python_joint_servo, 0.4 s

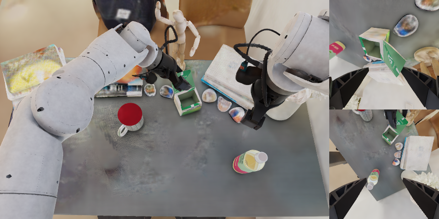R joints 64 -55 -73 -114 87 49 37, 350 -231 320, 0 0 -100, 87 -49 0, 88. L joints 6 -90 49 -34 77 -19 50, 531 -75 125, -3 -64 -77, 89 34 -32, 89. Camera 150 1 866, 34 -1 -94, 0 -100 1
right.servo_j([1.123, -0.953, -1.267, -1.994, 1.522, 0.855, 0.641])
right.gripper.move(0.088)
left.servo_j([0.108, -1.566, 0.847, -0.596, 1.336, -0.328, 0.876])
left.gripper.move(0.089)

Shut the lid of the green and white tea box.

right.gripper.move(0.090)
left.servo_j([0.119, -1.574, 0.846, -0.588, 1.334, -0.328, 0.874])
left.gripper.move(0.090)
